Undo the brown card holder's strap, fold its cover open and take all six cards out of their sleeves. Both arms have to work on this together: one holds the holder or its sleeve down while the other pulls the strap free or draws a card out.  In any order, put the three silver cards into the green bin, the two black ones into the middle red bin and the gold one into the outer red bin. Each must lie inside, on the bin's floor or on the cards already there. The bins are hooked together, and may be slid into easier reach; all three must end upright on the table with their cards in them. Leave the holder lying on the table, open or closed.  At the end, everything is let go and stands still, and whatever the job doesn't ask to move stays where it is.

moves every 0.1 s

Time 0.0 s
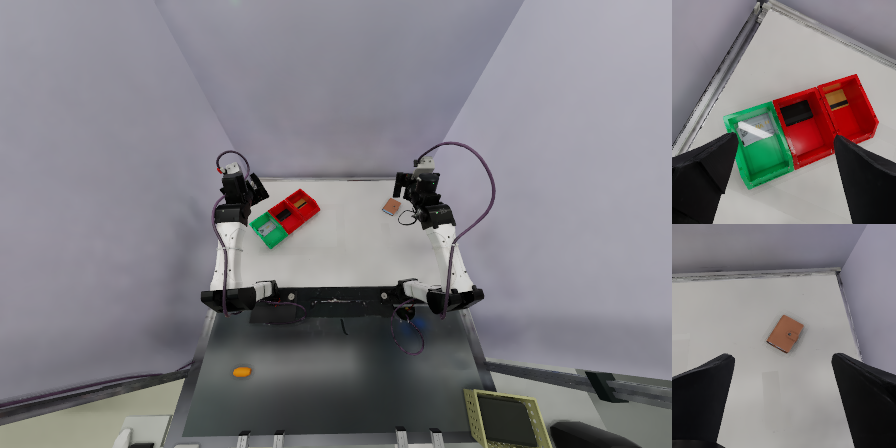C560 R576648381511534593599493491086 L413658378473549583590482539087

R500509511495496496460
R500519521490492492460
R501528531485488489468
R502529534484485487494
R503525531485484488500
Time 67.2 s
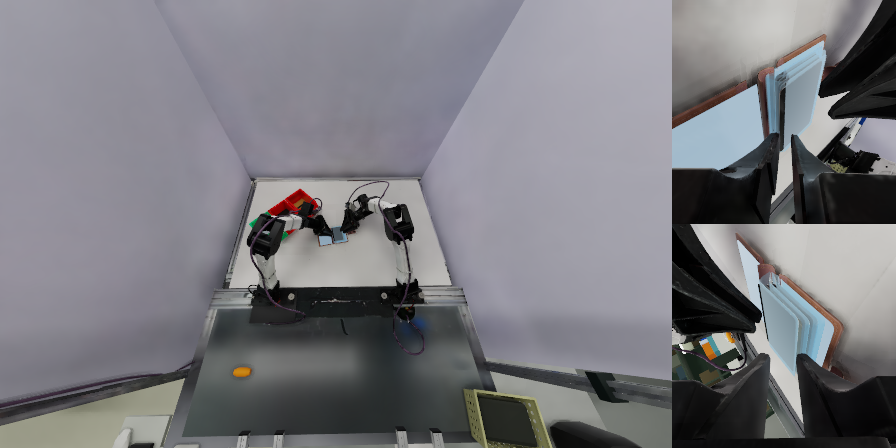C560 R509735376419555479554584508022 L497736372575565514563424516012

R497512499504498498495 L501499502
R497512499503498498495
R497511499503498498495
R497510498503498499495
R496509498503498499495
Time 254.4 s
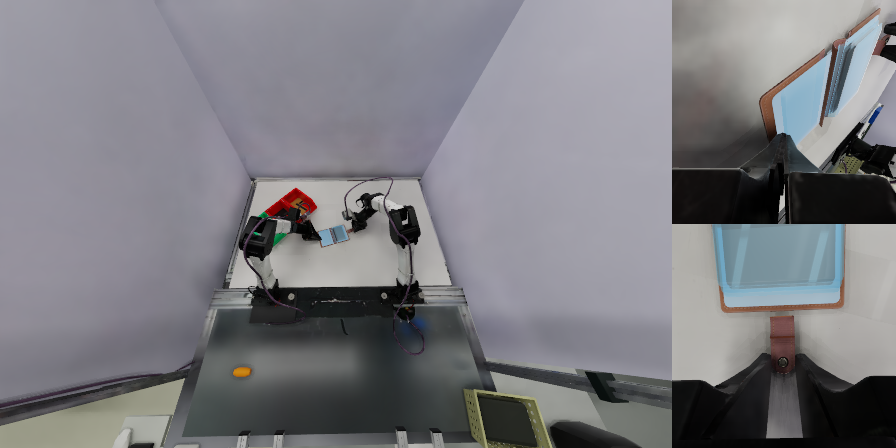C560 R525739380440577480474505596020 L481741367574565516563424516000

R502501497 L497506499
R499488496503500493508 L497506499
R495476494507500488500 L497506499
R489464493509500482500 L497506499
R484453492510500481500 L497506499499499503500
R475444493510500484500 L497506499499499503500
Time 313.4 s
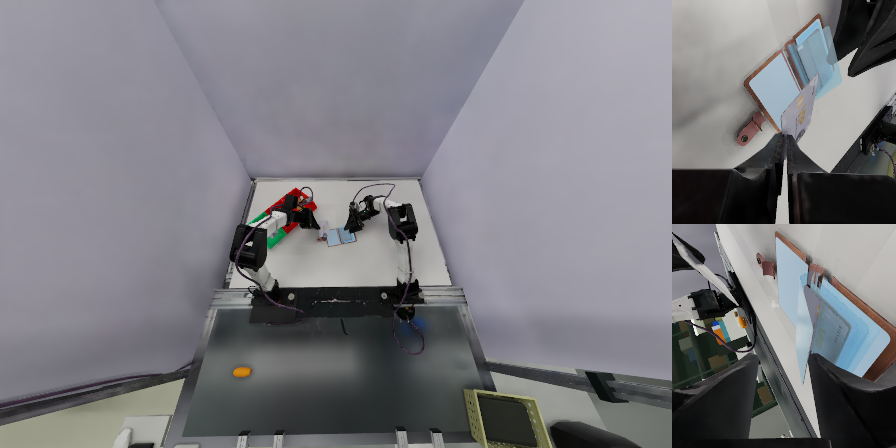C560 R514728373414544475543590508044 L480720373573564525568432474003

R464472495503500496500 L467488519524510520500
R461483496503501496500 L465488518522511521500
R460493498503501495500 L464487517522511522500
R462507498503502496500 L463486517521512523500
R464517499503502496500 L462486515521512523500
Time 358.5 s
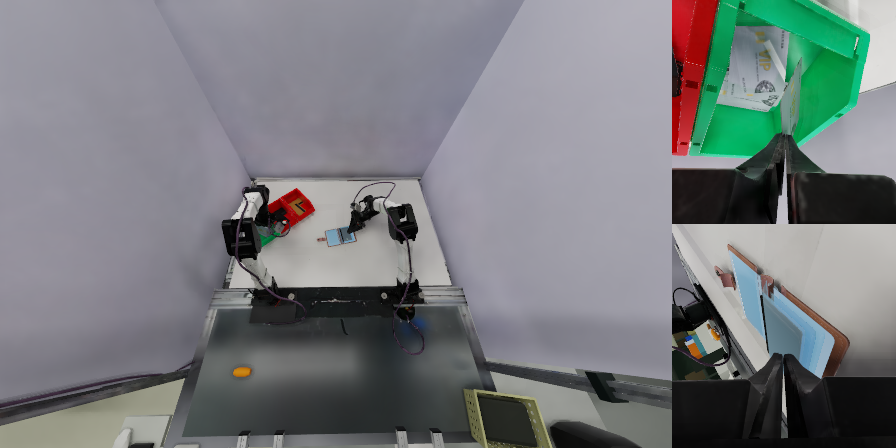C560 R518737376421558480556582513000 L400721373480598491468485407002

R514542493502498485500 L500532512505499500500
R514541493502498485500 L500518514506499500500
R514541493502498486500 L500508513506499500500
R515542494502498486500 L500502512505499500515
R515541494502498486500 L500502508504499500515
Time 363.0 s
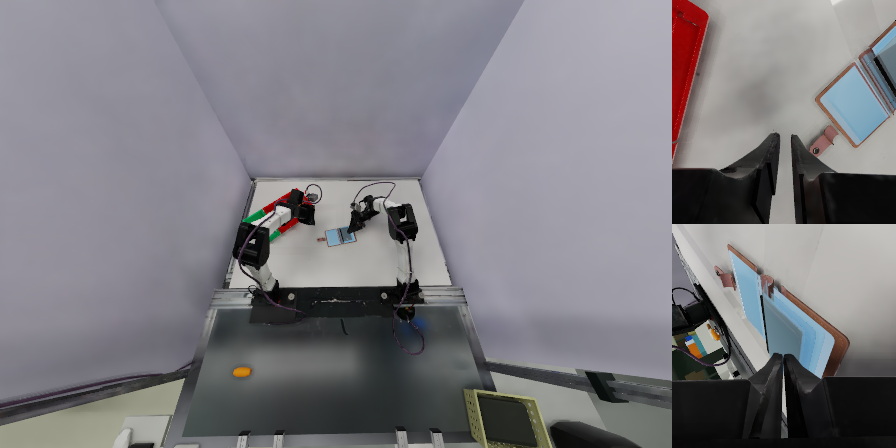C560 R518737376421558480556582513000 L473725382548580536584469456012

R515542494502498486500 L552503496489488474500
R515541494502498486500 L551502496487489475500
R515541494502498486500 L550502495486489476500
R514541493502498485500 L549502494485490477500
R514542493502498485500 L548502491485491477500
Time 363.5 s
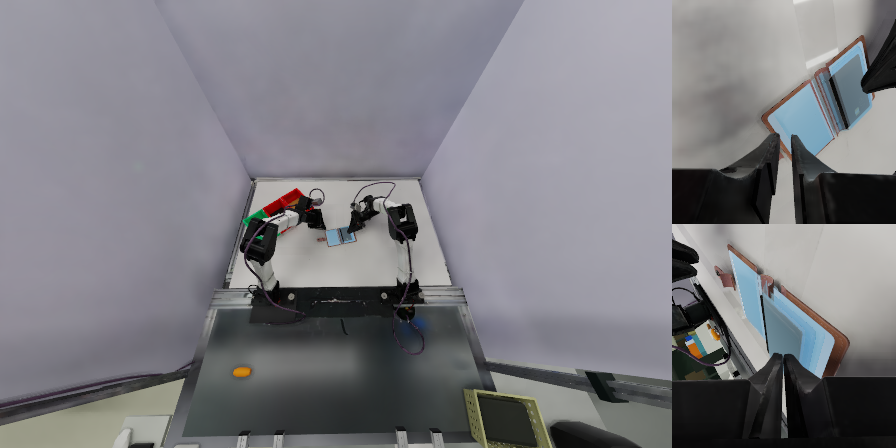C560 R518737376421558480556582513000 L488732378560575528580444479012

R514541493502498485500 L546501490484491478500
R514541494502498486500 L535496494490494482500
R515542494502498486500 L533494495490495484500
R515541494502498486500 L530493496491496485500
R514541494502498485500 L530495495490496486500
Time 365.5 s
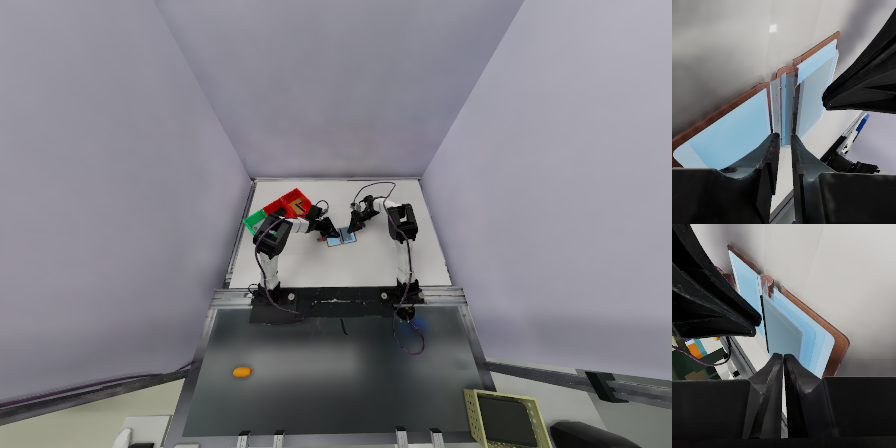C560 R518737376421558480556582513000 L507738370575564516562423517012

R515541494502498486500 L506494500502502497500
R515541494502498486500 L503495501502501498500
R515541494502498486500 L501497501
R514542493502498485500
R514541493502498485500
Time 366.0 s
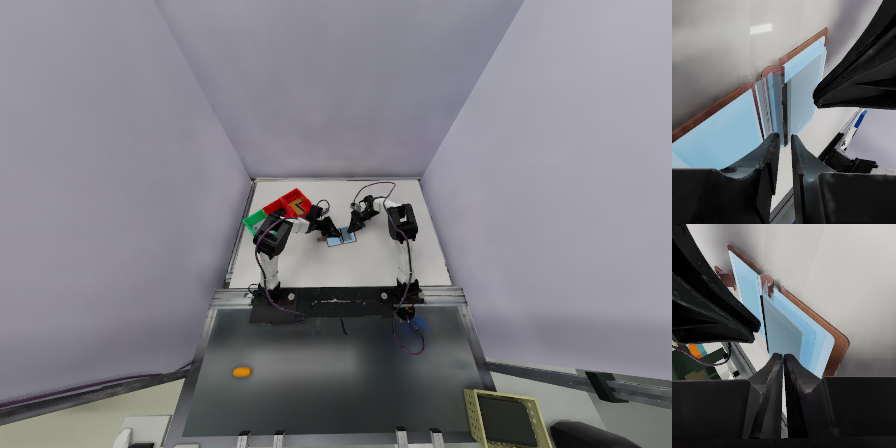C560 R518737376421558480556582513000 L508737370577562516560422515012

R514541493502498486500
R514542494502498485500 L501502501
R514542494502498485500 L503504501499500500500
R514541494502498486500 L503504501
R515541494502498486500 L504507501
R515542494502498485500 L506507502499501501500
R514542493502498485500 L506504503
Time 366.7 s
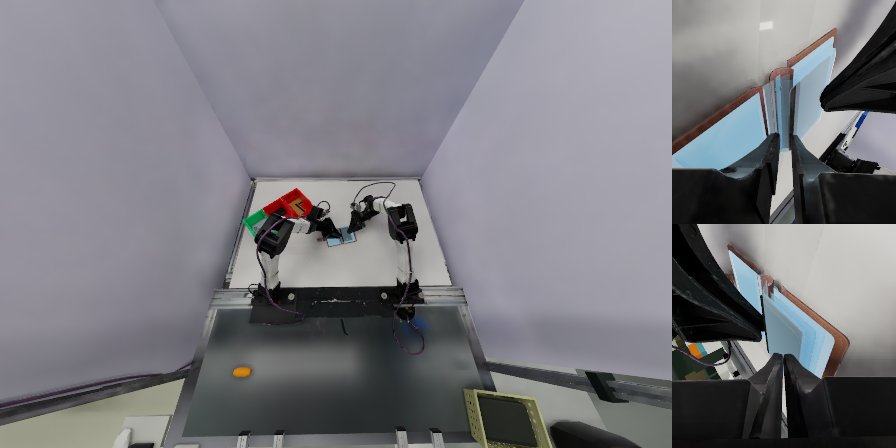C560 R518737376421558480556582513000 L509740370577563514561422516012

R514541493502498485500 L505501504
R515542494502498485500 L503499505
R515541494502498486500 L502499504
R515542494502498485500 L501499503
R514541494502498485500
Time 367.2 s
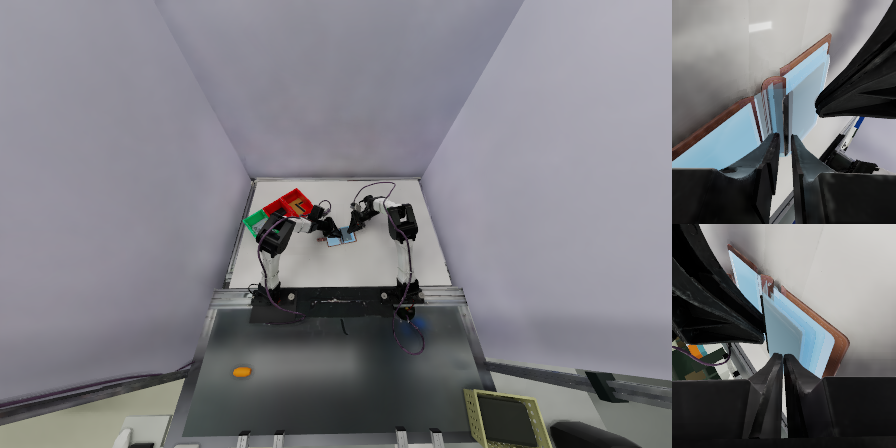C560 R518737376421558480556582513000 L510739371577562514560422515012

R514541493502498486500
R514541494502498486500 L499502500
R515541494502498485500
R514541494502498485500
R514542494502498485500
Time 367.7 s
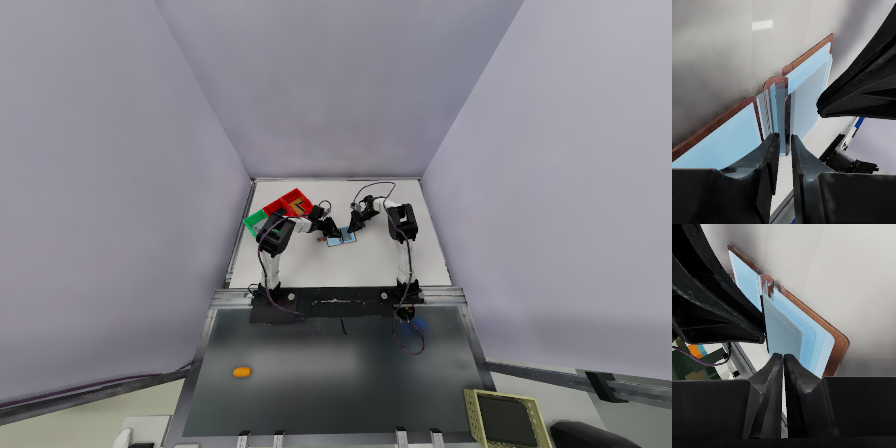C560 R518737376421558480556582513000 L510739371577563514561422516012

R515541494502498486500
R515541494502499486500
R515542494502498485500
R514542493502498485500 L500501500
R514541493502498485500
R514542494502498486500
R515542494502498486500
R515541494502498485500
R514541494502498485500
R514541493502498485500
R514541494502498486500
R515541494502498486500
R515541494502498485500 L500501500500500500489
R514542494502498485500 L500501500500500500489
R514541493502498485500 L499502500500500500495
R514541494502498486500 L498503500
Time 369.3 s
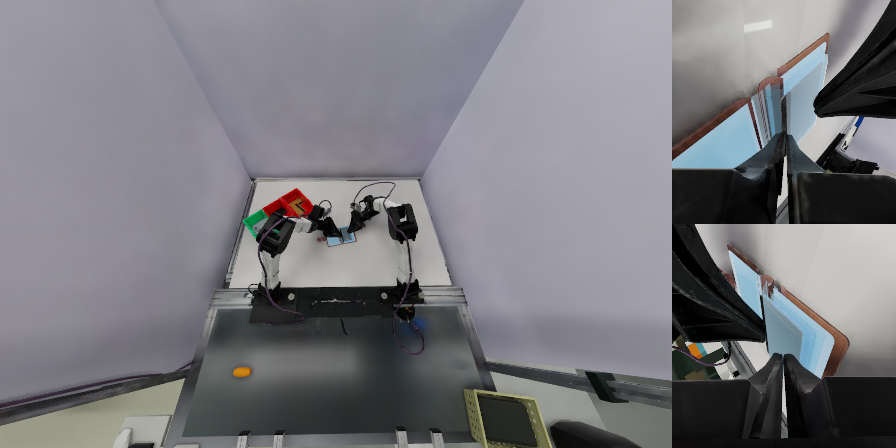C560 R518737376421558480556582513000 L510739371577562514560421514003

R515541494502498486500 L498503500
R515541494502498486500 L498503500
R514541494502498486500 L498503500
R514542493502498485500 L498503500
R514541493502498485500 L498502500
R514541493502498486500 L499502499
R515541494502498486500 L499502499
R515541494502498486500 L499502499
R514541494502498486500 L499502499
R514541493502498485500 L499502499
R514541493502498485500 L499502499
R514541493502498486500 L499502499
R514541494502498486500 L497501498
R514542494502498485500 L495501498
R514541493502498485500 L492500497
R514541494502498486500 L491499496
R515541494502498486500 L488499495
R515541494502498486500 L485499494
R514541494502498486500 L482499494
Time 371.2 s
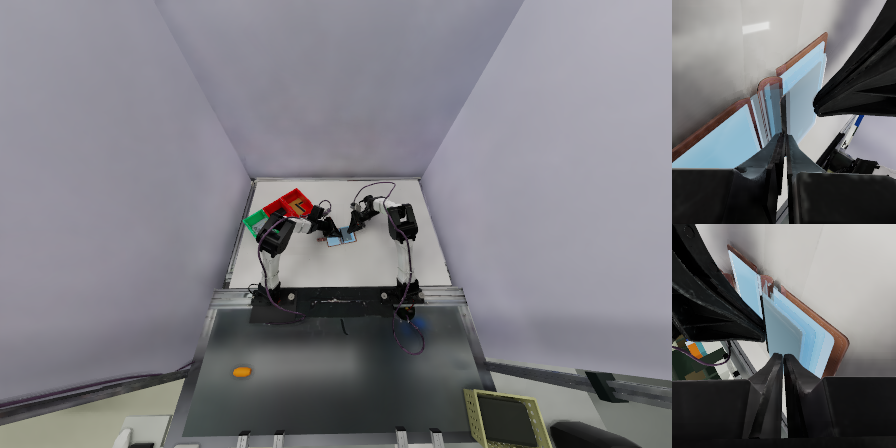C560 R518737376421558480556582513000 L510739371578560515559420513003

R514541493502498486500 L480499493498500502498
R514541493502498486500 L481498494497500502500
R514541493502498486500 L480498494498500503500
R514541493502498485500 L480498494498500503500
R514541493502498486500 L482497494498500503499
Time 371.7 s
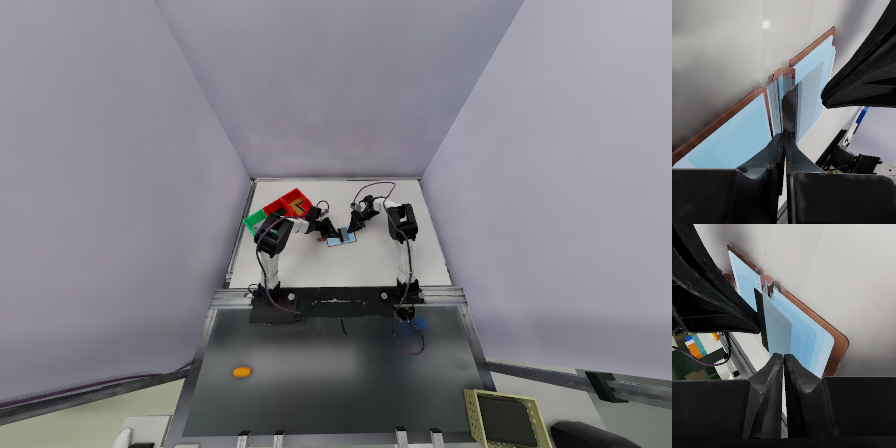C560 R518737376421558480556582513000 L507739370579560514559420513002

R514541493502498486500 L486498494498500502499
R514541494502498486500 L489497495498499502499
R514541493502498486500 L490498495498499502499
R514541493502498485500 L490498495498499502499
R514541493502498486500 L491497496498499502499
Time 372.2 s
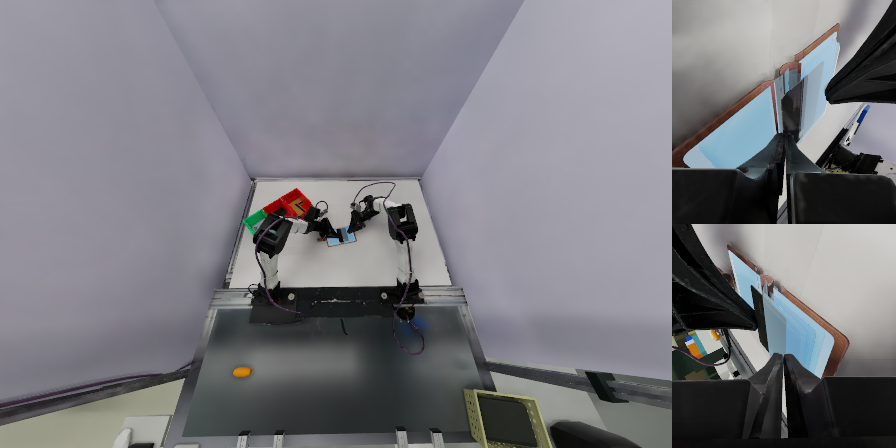C560 R518737376421558480556582513000 L505739369578561514560421513002

R514541493502498486500 L492498496498499502499
R515541494502498486500 L495498498
R514541494502498486500 L498498499
R514541493502498486500 L501498500
R514541493502498486500 L501498500
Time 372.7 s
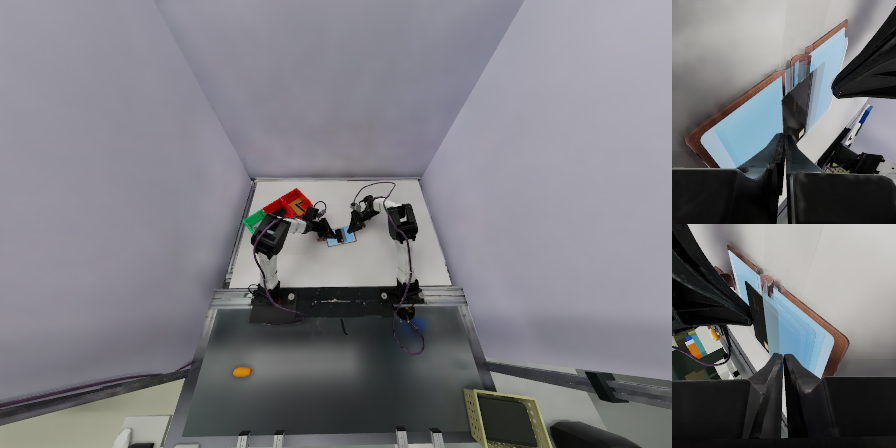C560 R518737376421558480556582513000 L503739369577563514561422514002

R514541493502498485500 L502498500
R514541493502498486500 L502498500
R514541493502498486500 L502498500
R514541494502498486500 L502498500
R514541493502498485500 L502498500
R514541493502498485500 L502498500
R514541494502498486500 L502498500
R515541494502498486500 L501498500
R515541494502498486500 L502498500
R514541494502498485500 L502499500
R514541493502498485500 L501499500
R514541493502498486500
R515541494502498486500
R515541494502498486500
R514541493502498485500
R514541493502498485500 L501499501500501499514
R514541493502498486500 L501499501500501499512
R514541494502498486500 L501498501500501499510
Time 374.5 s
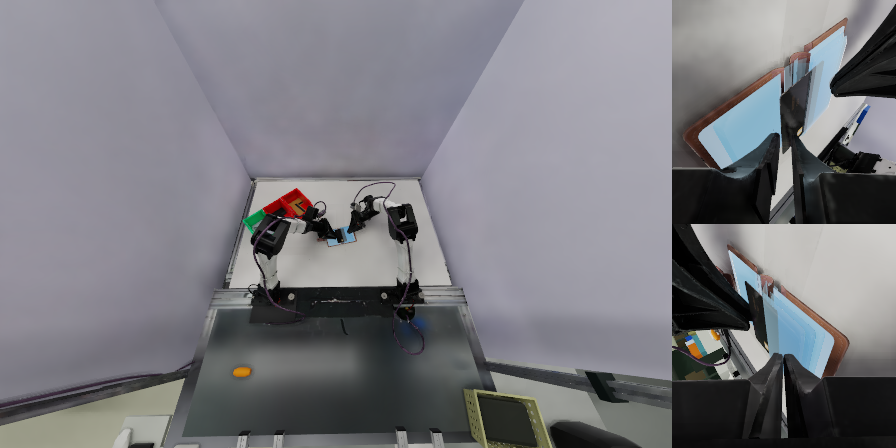C560 R518737376421558480556582513000 L503739368577563513561422516012

R514541494502498486500
R514541493502498486500
R514541494502498485500
R514541494502498486500 L503501502503500494500
R514541494502498486500 L505501502505499488500
R515541494502498486500 L505501502505499488500
R514541493502498486500 L504501502503499490500
R514541493502498486500 L503501503502500494500
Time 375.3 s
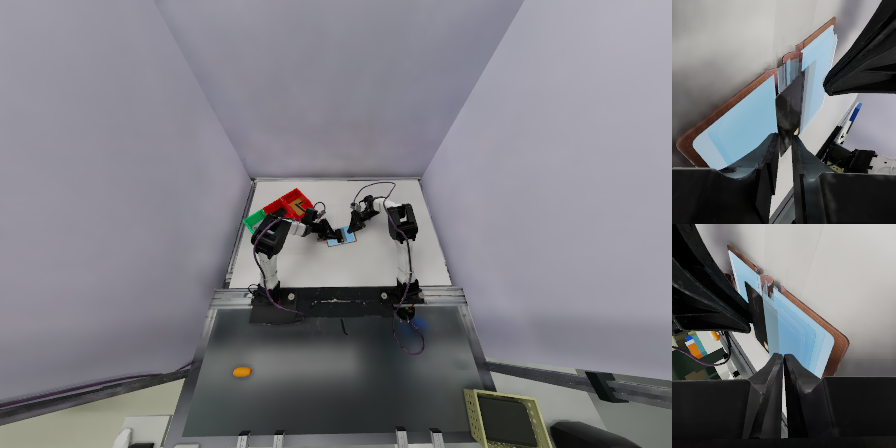C560 R518737376421558480556582513000 L504738369581556516555417513012

R514541493502498485500 L502501502501500496500
R514541493502498485500 L501502501501500497500
R514541494502498486500 L500502501500500497500
R515541494502498486500
R515541494502498485500
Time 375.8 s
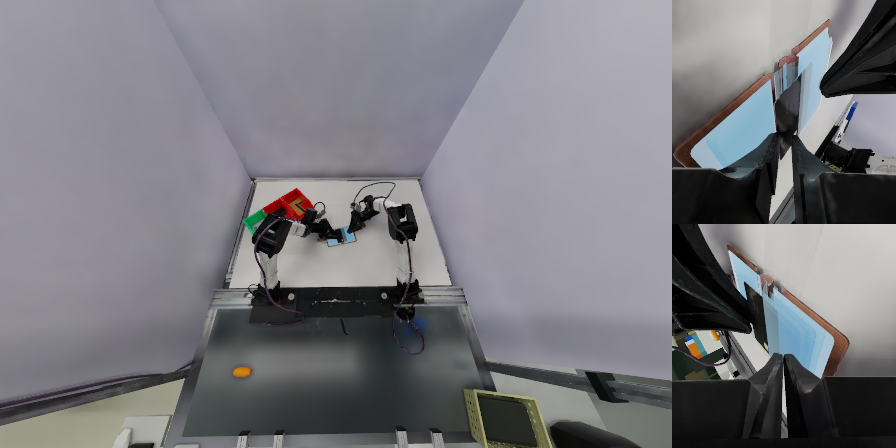C560 R518737376421558480556582513000 L505738369583553516552416512012

R514541493502498486500
R514541493502498486500
R514541494502498486500
R514541493502498486500
R514541493502498485500
R514541493502498485500
R514541494502498486500
R515541494502498486500
R515541494502498485500 L499501500500500501495
R514541493502498485500 L499501500500500500495
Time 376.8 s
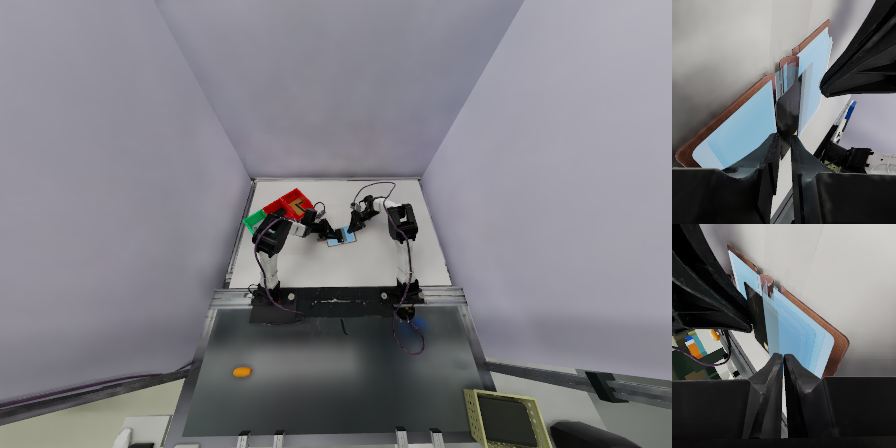C560 R518737376421558480556582513000 L504739369583553516552415513008

R514541493502498486500 L499501500500500500494
R514541494502498486500 L500498500501500500495
R515541494502498486500
R514541494502498485500
R514541493502498485500
R514541493502498486500
R515541494502498486500 L497499499501500500504
R515541494502498486500 L493499499
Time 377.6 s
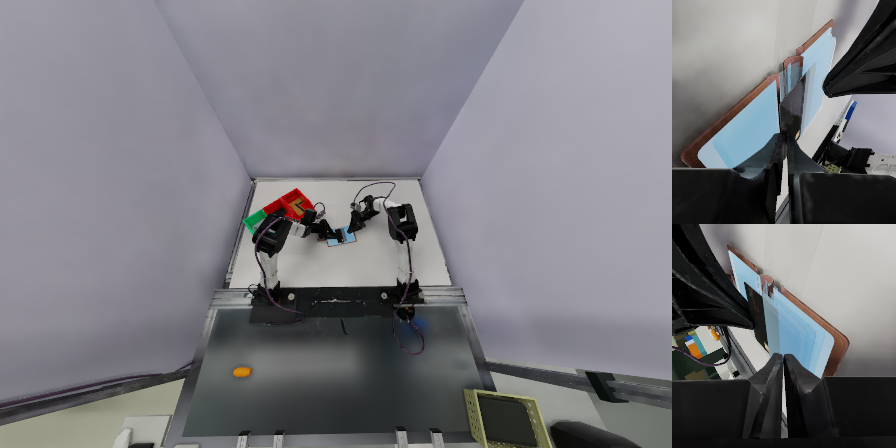C560 R518737376421558480556582513000 L504739369583553516551415513004

R514541493502498485500 L486498497
R514541493502498485500 L481498496
R514541493502498486500 L478498495
R515541494502498486500 L479499495
R514541494502498486500 L485499495
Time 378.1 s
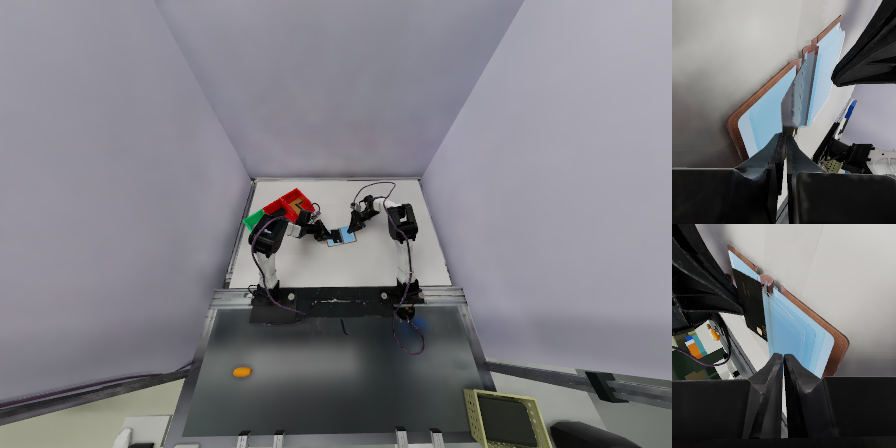C560 R518737376421558480556582513000 L498739368583552517551415513003

R514541493502498485500 L492497496
R514541493502498485500 L496498495499501501504
R514541494502498486500 L495489495
R515541494502498486500 L493480495
R515541494502498485500 L494481496
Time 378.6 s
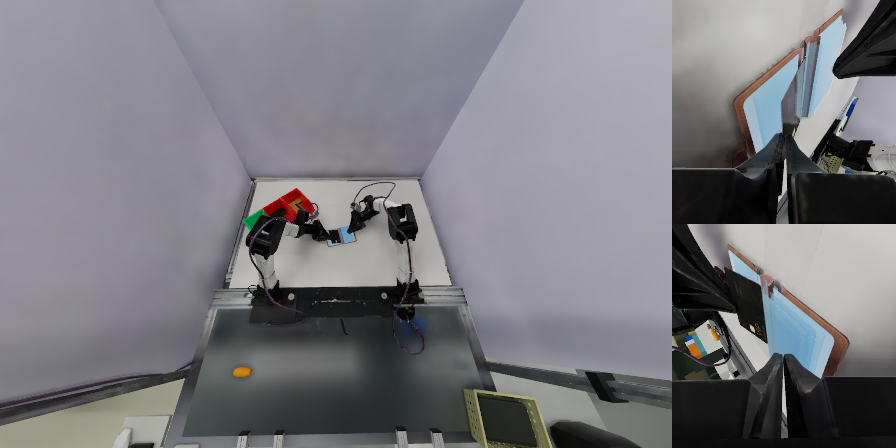C560 R518737376421558480556582513000 L495737367583554517552416514003

R514542493502498485500 L498484499
R514541493502498485500 L501490500
R514541494502498486500 L502493501
R515541494502498486500 L503492503503501499500
R515541494502498486500 L503491503503501498500
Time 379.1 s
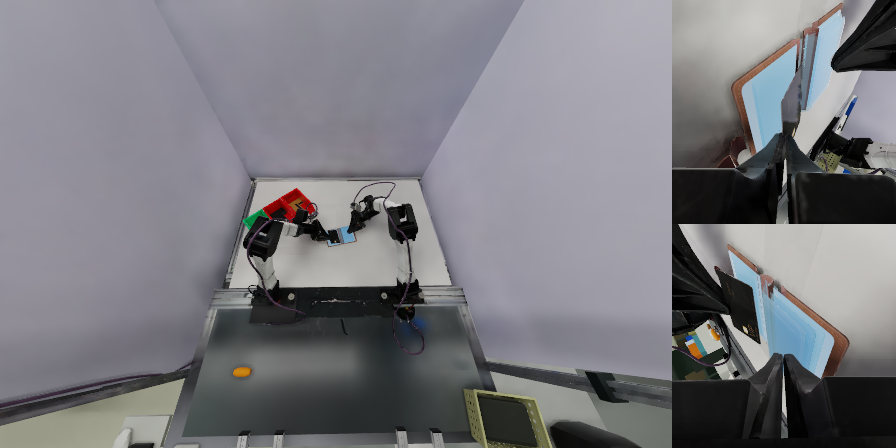C560 R518737376421558480556582513000 L494736366582555516553416515003

R514541494502498485500 L503491504503501498500
R514541493502498485500 L503491504503501498500
R514541493502498486500 L503492503503501498500
R515541494502498486500 L503493503
R514541494502498485500 L503495503
R514541493502498485500 L503496502
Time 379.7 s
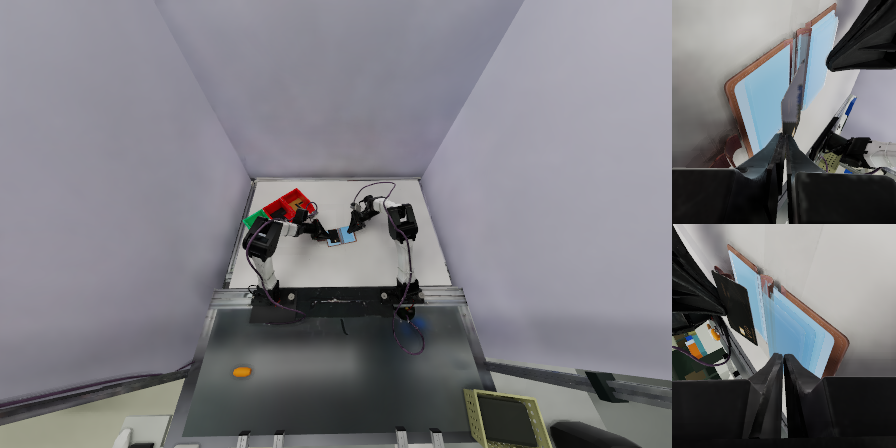C560 R518737376421558480556582513000 L495735366582554516552416514003

R514541493502498486500 L502497502
R515541494502498486500 L502497502
R515541494502498485500 L502498501
R514541493502498485500
R514541493502498486500
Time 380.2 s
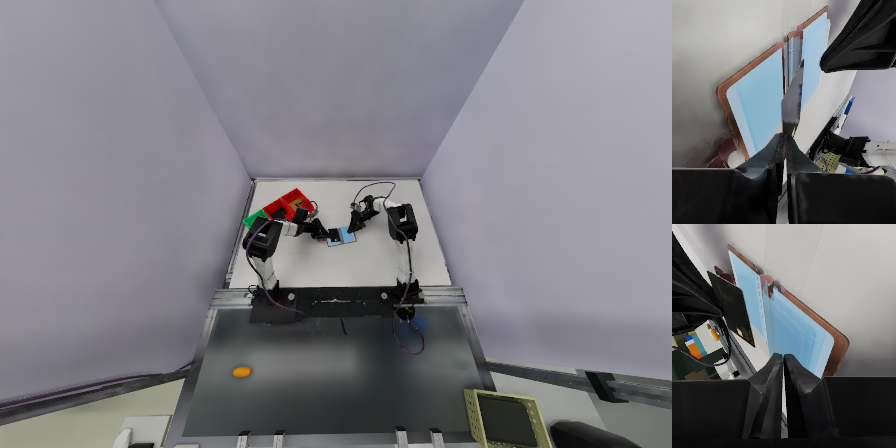C560 R518737376421558480556582513000 L495734367583553517551415512003

R514541494502498486500
R515541494502498486500
R514541493502498485500
R514541493502498485500
R514541493502498486500
R515541494502498486500
R515541494502498485500
R509529494501499490500 L499486502
R505518494500499494500 L499470504
R500506494499500498500 L496466516506502506500
R496495494498500502500 L494468525512505510500
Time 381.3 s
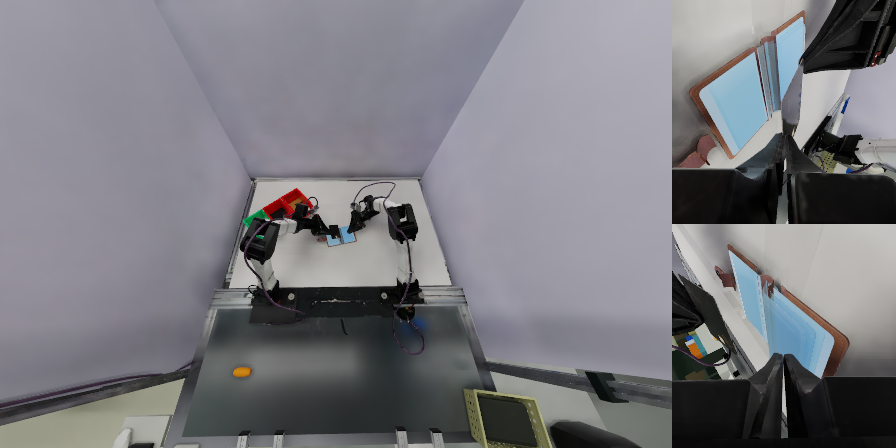C560 R518737376421558480556582513000 L496725371584552518551415507002

R496496495 L489482533516506515500
R497497495 L483497534516505519500
R497490495 L477508534514505522500
R497483495 L474515534513506523500
R503476497500500495500 L471518533512507525500
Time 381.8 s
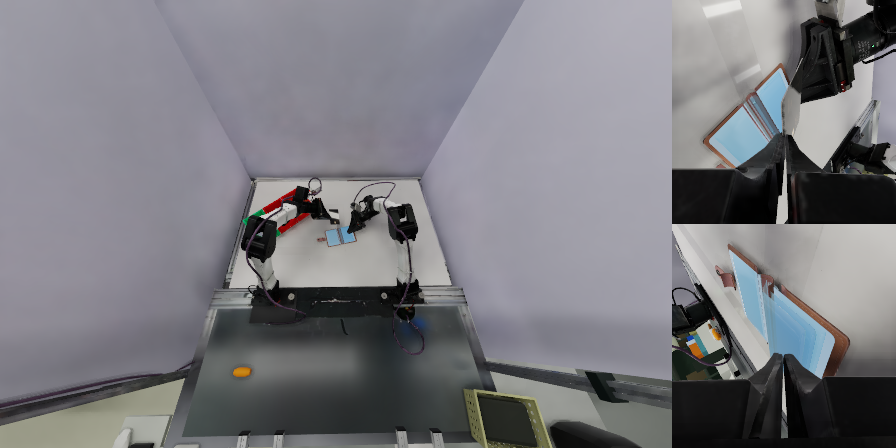C560 R518737376421558480557582512000 L495715387578557525562425478002

R509468499502500490500 L469518530512508525500
R514461502505500485500 L468516528512508526500
R517457502506500482500 L466515527511509526500
R519458500507499480500 L464515524510510527500
R521462499506499479500 L462515522509511527500
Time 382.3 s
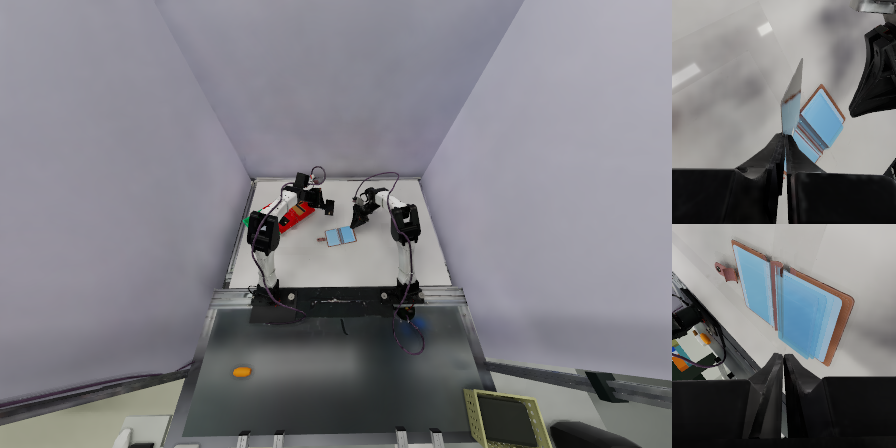C560 R523727379432571483570570515000 L488712400567568531573448455002

R517473495503500484500 L460516519507511528500
R511482492501499489500 L458515517507512528500
R506488491500499494500 L457515514505513528500
R502489493501499496500 L456516511504514528500
R500488496502499498500 L455515508503515528500
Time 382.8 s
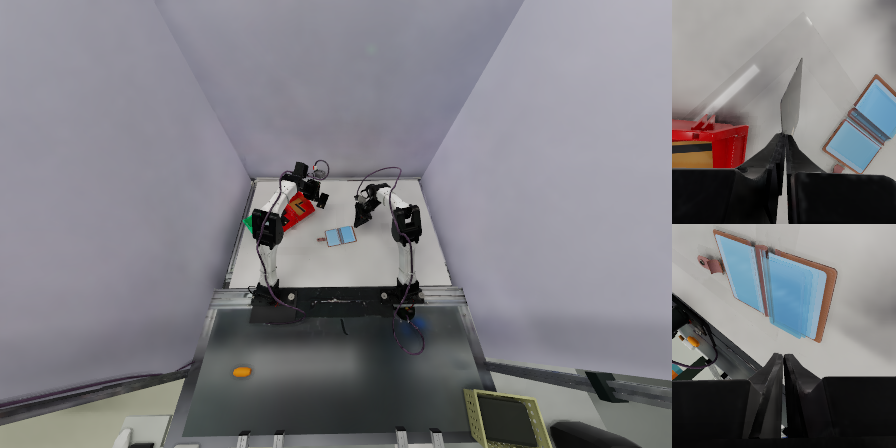C560 R527724378440578483577562515000 L479709410554577533573477436002

R499488497503499499500 L454516505502515528500
R498488498503499500500 L453515502500516528500
R497489499503499500500 L452514501500516528500
R497493499 L452514498498517527500
R498499499 L452515495497518527500
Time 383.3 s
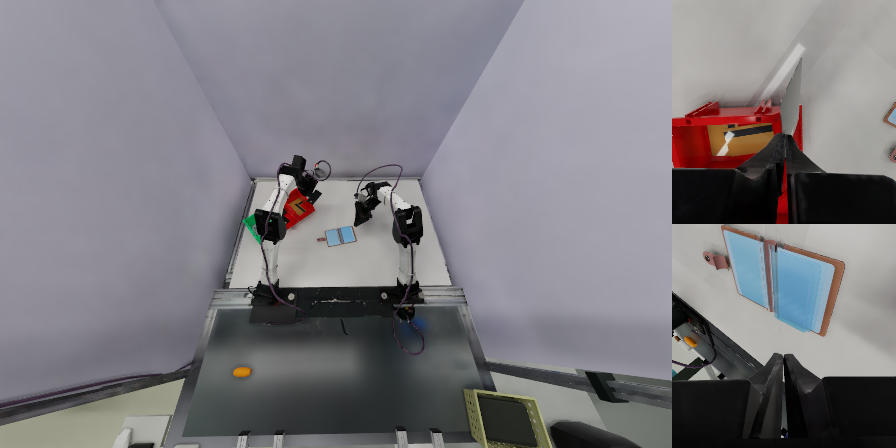C560 R526720378441579485577561518000 L468707415540586533561502421002

R499503500 L452514492496518527500
R501503500 L452515490495518528500
R501503500 L452516487493519527500
R501503500 L453516487492520526500
R501503500 L453518485490520526500
